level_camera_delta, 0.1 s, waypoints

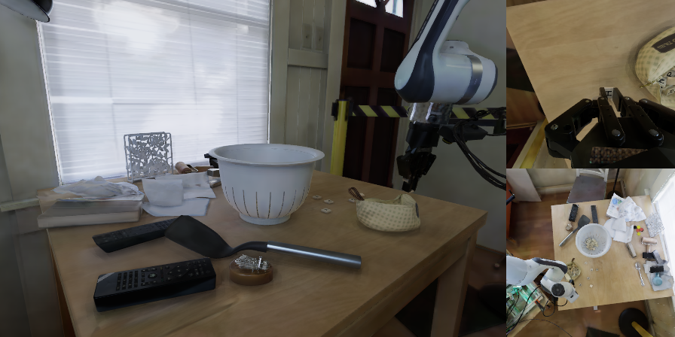R 409 215 742, -7 99 11, -86 0 -51, 17. Camera 275, 0 23 97, 100 -1 0

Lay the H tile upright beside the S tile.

R472507535498545499483
